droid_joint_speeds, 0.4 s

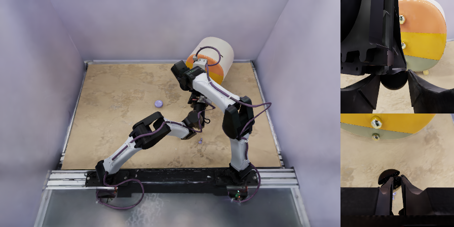R joints 35 116 106 -62 49 49, 418 -149 173, 59 -50 -64, -46 -85 24, 15. L joints -62 142 89 76 -54 25, 405 -141 155, 97 -9 20, -7 -99 -11, 49. Camera -166 9 950, 49 0 -87, 0 -100 0

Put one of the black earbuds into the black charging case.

[0.00, 0.01, 0.02, -0.01, 0.00, -0.01, 1.00, 0.00, 0.00, 0.00, 0.00, 0.00, 0.00, 0.93]
